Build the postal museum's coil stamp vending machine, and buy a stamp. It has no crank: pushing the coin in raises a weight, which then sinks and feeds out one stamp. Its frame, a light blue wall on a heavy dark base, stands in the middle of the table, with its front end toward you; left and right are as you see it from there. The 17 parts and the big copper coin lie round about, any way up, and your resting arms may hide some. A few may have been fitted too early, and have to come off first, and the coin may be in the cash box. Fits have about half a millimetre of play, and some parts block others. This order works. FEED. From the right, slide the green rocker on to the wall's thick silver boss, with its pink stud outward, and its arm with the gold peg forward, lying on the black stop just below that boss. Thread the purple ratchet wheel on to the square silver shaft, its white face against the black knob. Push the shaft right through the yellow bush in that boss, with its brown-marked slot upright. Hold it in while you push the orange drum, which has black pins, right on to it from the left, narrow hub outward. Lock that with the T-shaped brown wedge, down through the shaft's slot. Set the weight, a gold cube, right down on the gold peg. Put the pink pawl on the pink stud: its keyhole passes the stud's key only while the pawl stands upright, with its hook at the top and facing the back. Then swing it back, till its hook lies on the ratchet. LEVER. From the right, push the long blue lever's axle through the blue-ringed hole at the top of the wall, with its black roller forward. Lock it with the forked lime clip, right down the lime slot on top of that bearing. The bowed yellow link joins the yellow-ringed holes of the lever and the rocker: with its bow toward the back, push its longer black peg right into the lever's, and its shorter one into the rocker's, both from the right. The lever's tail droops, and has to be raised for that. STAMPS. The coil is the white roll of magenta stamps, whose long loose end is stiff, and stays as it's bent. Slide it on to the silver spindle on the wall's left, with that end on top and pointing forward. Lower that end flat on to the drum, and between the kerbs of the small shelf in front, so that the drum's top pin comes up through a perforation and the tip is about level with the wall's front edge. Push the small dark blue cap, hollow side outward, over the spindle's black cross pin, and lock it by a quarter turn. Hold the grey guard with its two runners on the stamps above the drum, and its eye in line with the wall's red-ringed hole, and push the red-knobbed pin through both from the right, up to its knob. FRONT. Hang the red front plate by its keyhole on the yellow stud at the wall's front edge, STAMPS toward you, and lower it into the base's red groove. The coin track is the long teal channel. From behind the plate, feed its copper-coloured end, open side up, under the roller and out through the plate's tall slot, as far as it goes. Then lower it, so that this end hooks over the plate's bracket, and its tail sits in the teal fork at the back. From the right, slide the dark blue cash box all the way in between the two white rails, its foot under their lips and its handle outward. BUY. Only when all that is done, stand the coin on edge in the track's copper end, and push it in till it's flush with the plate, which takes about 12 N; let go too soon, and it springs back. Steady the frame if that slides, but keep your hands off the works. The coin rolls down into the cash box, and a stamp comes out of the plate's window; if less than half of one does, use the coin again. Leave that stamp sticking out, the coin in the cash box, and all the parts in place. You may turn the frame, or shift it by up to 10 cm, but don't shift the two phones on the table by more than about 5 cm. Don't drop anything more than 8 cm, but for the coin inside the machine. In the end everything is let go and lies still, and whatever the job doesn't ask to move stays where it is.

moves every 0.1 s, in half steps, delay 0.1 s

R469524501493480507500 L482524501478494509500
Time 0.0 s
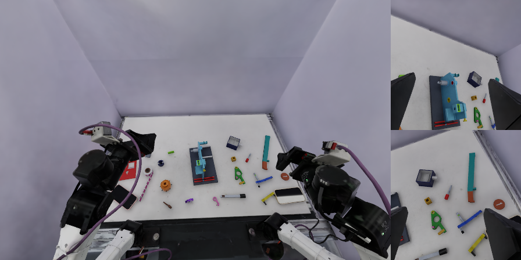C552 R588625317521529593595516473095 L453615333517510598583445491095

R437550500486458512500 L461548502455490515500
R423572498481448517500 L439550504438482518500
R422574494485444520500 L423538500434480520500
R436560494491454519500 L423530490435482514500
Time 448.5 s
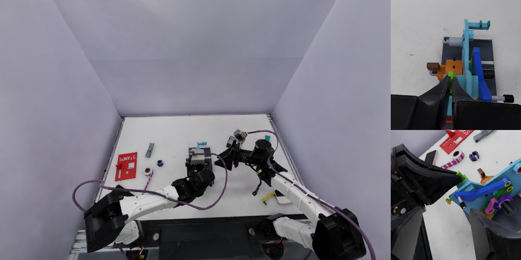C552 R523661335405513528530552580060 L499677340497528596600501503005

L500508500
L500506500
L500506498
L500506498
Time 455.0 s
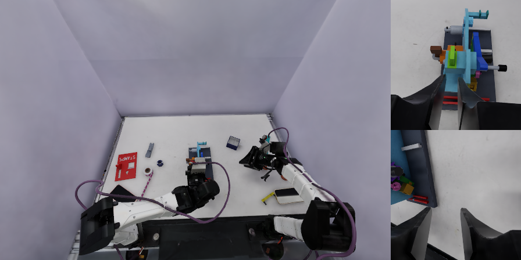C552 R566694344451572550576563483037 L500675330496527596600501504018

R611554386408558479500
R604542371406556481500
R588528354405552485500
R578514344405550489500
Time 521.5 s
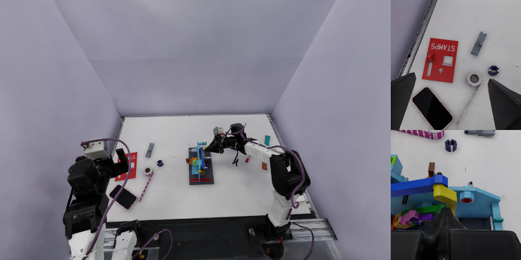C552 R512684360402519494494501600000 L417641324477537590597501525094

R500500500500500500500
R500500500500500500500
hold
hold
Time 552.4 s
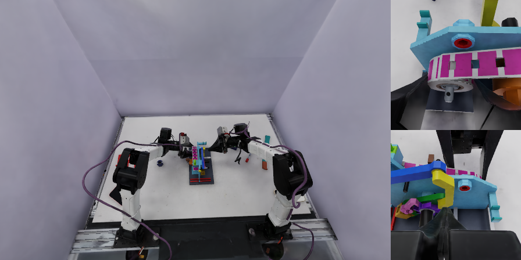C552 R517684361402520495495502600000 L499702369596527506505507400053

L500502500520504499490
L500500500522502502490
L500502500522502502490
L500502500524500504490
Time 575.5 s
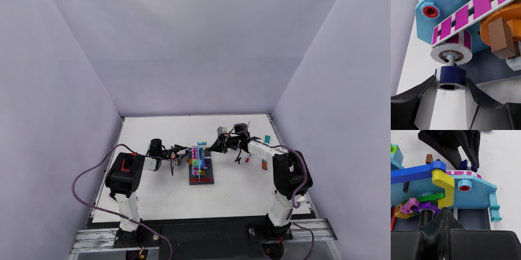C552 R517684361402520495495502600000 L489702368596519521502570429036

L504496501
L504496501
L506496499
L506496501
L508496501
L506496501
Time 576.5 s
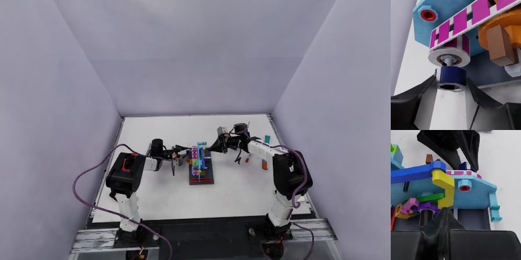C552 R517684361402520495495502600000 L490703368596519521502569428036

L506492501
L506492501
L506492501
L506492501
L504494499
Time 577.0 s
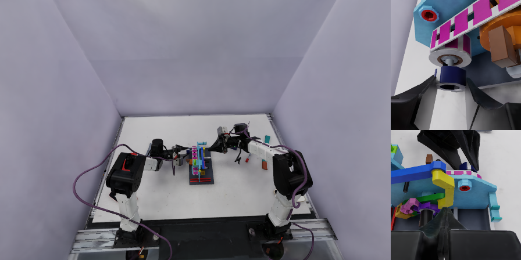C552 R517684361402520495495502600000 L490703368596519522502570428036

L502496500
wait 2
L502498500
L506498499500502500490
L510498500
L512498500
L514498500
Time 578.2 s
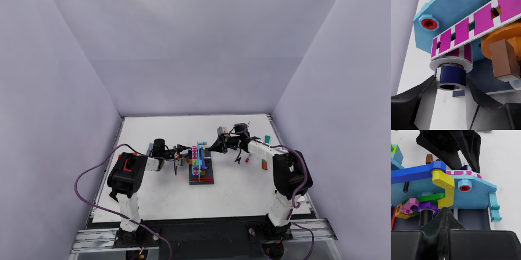C552 R517684361402520495495502600000 L493702368596519522502570429036

L510498500
L506498499
L506498499
L506498499
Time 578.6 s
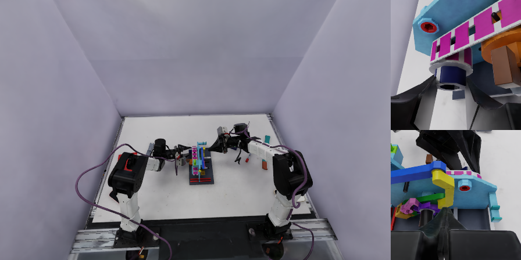C552 R517684361402520495495502600000 L494702368596519521502570429036

L506498499
L504498499
L504498499
L504498499
L504498499
L504498499
hold
L504498499
L502498500494502499490
L500498502486502498490
L500498502478502498490
L500498500474502498490
L500498500474502498490
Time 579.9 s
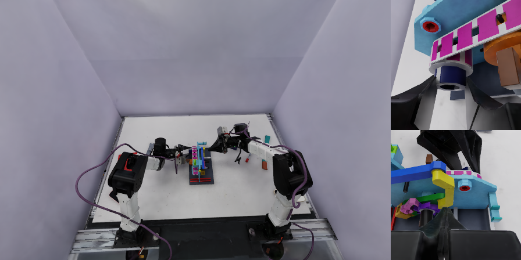C552 R517684361402520495495502600000 L494702369596520520502566425036

L500498500474500500490
L500498500474500500490
L500498500472500500490
L500498500472500500490
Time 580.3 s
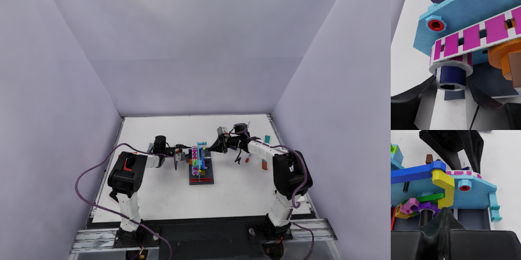C552 R517684361402520495495502600000 L494702369596521517502556417036

L500498500474500500490
L500498500474500500490
L500498500474500500490
L500498500474500500490
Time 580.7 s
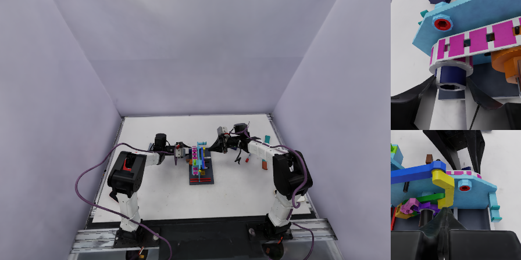C552 R517684361402520495495502600000 L494702369596523514503544410036

L500498500476502498490
L500498500476502498490
L500496500476502498490
L500496500476502498490
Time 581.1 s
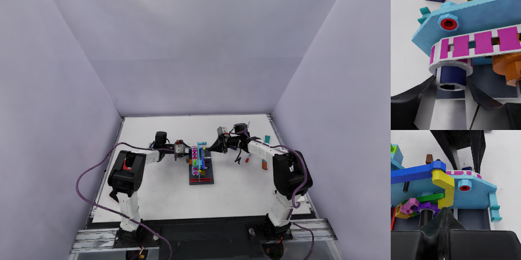C552 R517684361402520495495502600000 L494702369596524511503532405036

L500496500476502498490
L500498500476502498490
L500496500476502498490
L500498500476502498490
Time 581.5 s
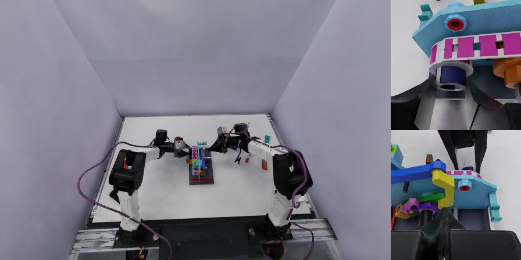C552 R517684361402520495495502600000 L494702369596525508503520402036

L500496500476500498490
L500496500478500498490
L500496500478500498490
L500496500478502498490
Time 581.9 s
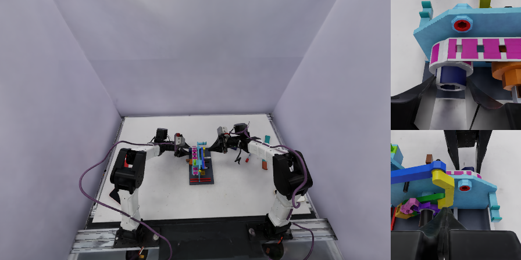C552 R517684361402520495495502600000 L494702369597526505504507400036

L500496500478502498490
L500496500478502498490
L500496500478502497490
L500496500484502497490
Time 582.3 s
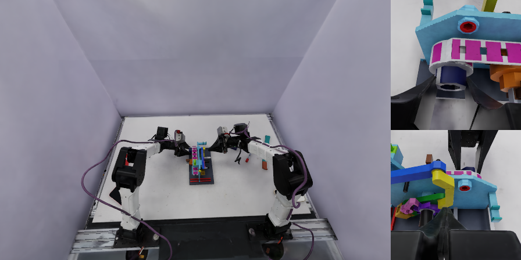C552 R517684361402520495495502600000 L494702369597526502504495400036

L500496500492502497490
hold
hold
hold
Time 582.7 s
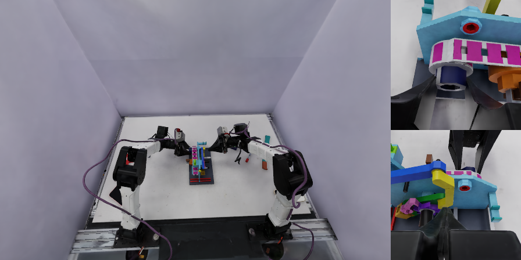C552 R517684361402520495495502600000 L494702369597526501504489401036

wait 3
L500496500494502497490
L500496500488502498490
L500496500482502497490
L500496500480502497490
L500496500478502497490
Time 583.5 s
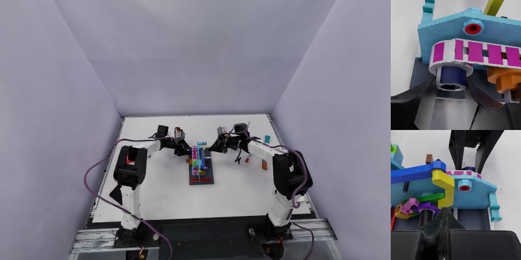C552 R517684361402520495495502600000 L494702369597525499504483402036

L500496500478502497490
L500496500478502497490
L500496498480502497490
L500494498480502497490
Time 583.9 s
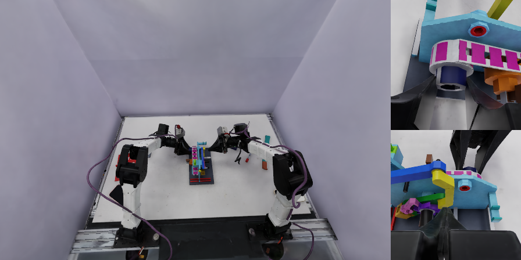C552 R517684361402520495495502600000 L494702369597524496504470405036

L500494500482502497490
L500494500480502497490
L500494500481502495490
L500494500483502495490
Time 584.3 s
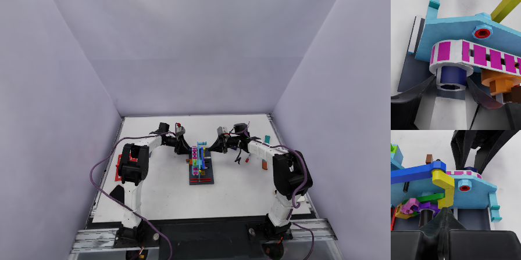C552 R517684361402520495495502600000 L494702369597524493504460409036

L500494500483502495490
L500494500483502495490
L500494500483502495490
L500494500485502495490
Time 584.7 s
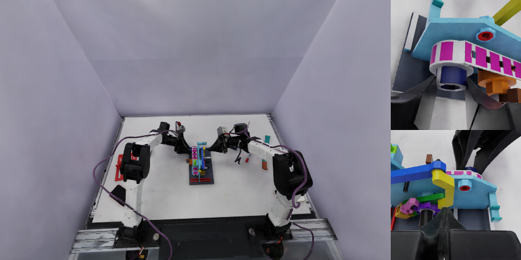C552 R517684361402520495495502600000 L494702369597523491504450414036

L500494500485502495490
L500494500485502494490
L500494498485502494490
L500494498485500494490
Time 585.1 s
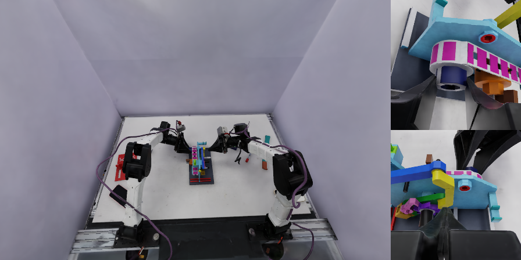C552 R517684361402520495495502600000 L494702370597522489504441419036

L500494498485500494490
L500494500485500494490
L500494500483502493490
L500492500483502493490
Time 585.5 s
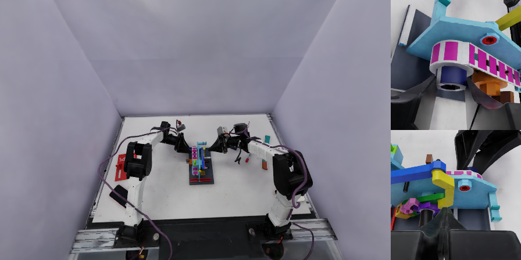C552 R517684361402520495495502600000 L494702370597521487504434425036

L500492498485502492490
L500492498495502493490
L500492498501502492490
L500492500503502492490
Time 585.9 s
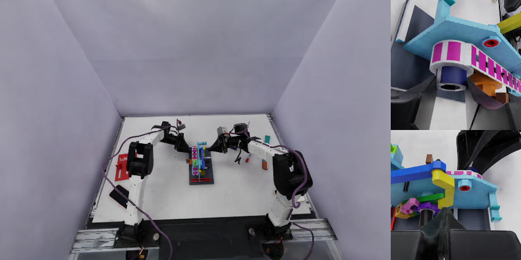C552 R517684361402520495495502600000 L494702370597520486505427431036

L500492498506502491490
L500492498506502491490
L500492498506502491490
L500492498506502491490
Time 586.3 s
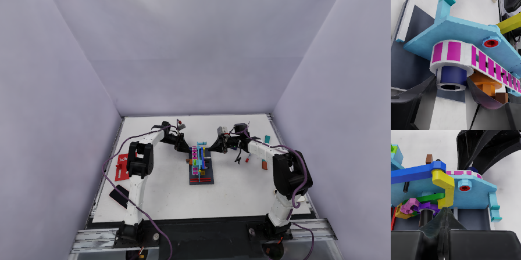C552 R517684361402520495495502600000 L494702370597520485505427432036

L500492498506502491490
L502496498503502496490
L504500499498502500490
L504500499498502500524
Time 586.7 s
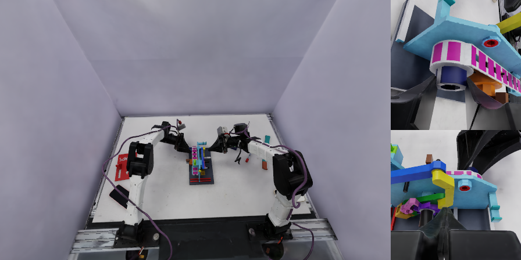C552 R517684361402520495495502600000 L494702370597520485505427432036

L504498499500502500524
L503500496502502498521
L490500498
L484500499
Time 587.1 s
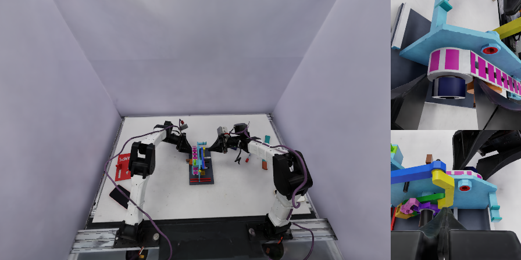C552 R517684361402520495495502600000 L497702369596520483503428431059

L484500499
L484500499
L486498500
L488498498
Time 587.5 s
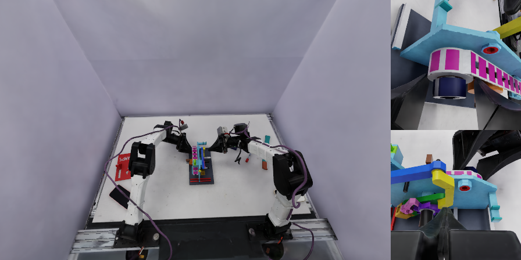C552 R517684361402520495495502600000 L497702369596520483503429430059

L484494499
L482490501496496499500
L484486501
L488484502
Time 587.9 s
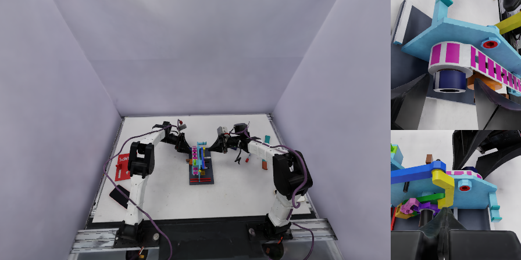C552 R517684361402520495495502600000 L494702369597520484504428431059

L490478500
L489474502
L485472504
L484474501
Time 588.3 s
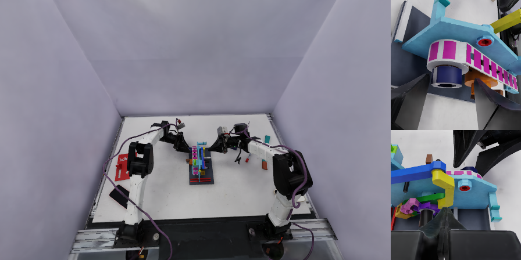C552 R517684361402520495495502600000 L493700370597520485504428430059

L482478497
L483478495
L483478495
L483478495
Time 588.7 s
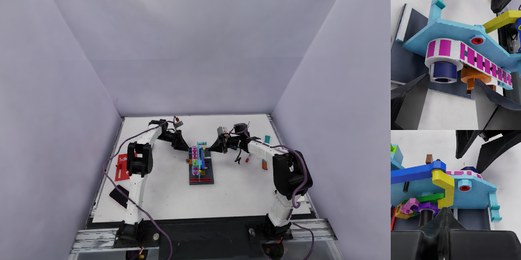C552 R517684361402520495495502600000 L490696371597520485504429430059

L487484494
L493490493494500501500
L497494493
L501496496
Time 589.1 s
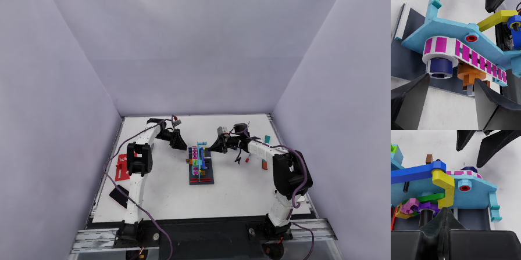C552 R517684361402520495495502600000 L488694371597520485504428430059

hold
hold
hold
hold
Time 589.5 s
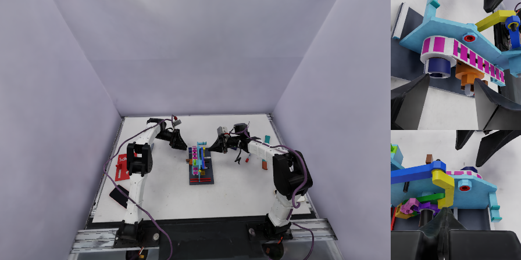C552 R517684361402520495495502600000 L488694370597520485504428431059

hold
hold
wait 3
L493512491485500516500
L489524482472498534500
